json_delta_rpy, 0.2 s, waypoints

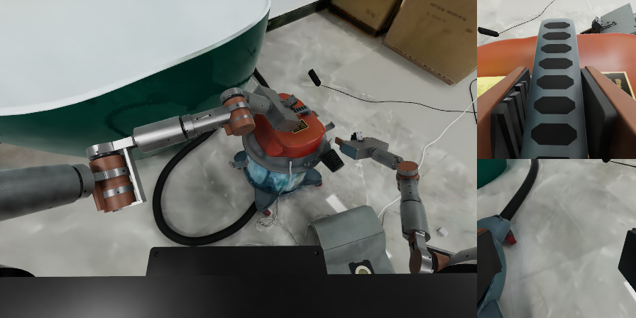R 711 -468 234, 78 27 -56, 24 -96 -12, 72. L 656 -186 462, 37 -69 -62, -89 -46 -2, 25. Base. Camera 155 1 1029, 50 -1 -86, -1 -100 1

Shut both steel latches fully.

{"right": {"position": {"x": 0.1, "y": 0.0, "z": 0.0}, "rotation": {"roll": 0.0, "pitch": -0.1, "yaw": 0.0}}, "left": {"position": {"x": -0.4, "y": 0.4, "z": -2.1}, "rotation": {"roll": -0.3, "pitch": 1.2, "yaw": 0.6}, "grip": 0.84}}
